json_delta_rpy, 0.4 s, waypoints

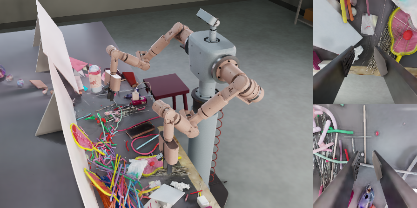R 540 -361 59, 20 7 -98, 31 -95 -1, 25. L 433 436 108, 2 4 -100, 2 -100 -4, 40. Camera 870 1475 1268, -28 -78 -56, -94 34 0

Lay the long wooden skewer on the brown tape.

{"right": {"position": {"x": 19.2, "y": 8.3, "z": -36.8}, "grip": 0.17}, "left": {"grip": 0.48}}
